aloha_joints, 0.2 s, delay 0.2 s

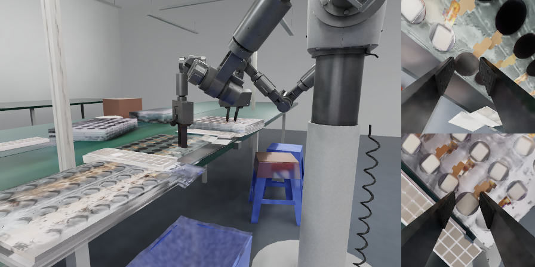R joints 135 -78 -103 -95 -1 124 53, 503 -410 78, 25 -30 -92, -77 -63 0, 39. L joints -134 -106 148 -63 -28 99 -104, 542 79 35, 1 1 -100, 71 -71 0, 38. Camera 30 966 266, 43 -88 -18, -90 -43 -1
[-2.332, -1.851, 2.576, -1.091, -0.494, 1.730, -1.814, 0.41, 2.359, -1.360, -1.797, -1.658, -0.015, 2.168, 0.923, 0.41]

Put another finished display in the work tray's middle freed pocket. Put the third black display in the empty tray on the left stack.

[-2.318, -1.735, 2.543, -1.303, -0.527, 1.845, -1.841, 0.36, 2.390, -1.451, -1.897, -1.663, 0.041, 2.145, 0.816, 0.37]
